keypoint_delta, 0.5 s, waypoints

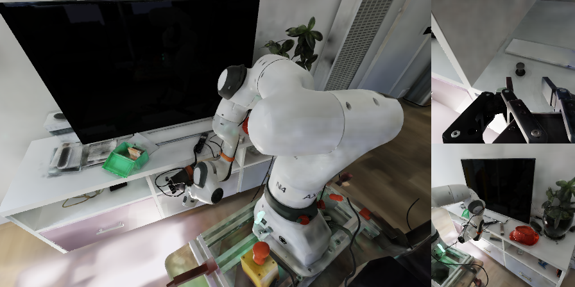R -227 844 601, -68 47 57, 68 11 73, 44. Camera 898, 0 68 73, 100 0 0

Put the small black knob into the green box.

R485509503498496506507498509
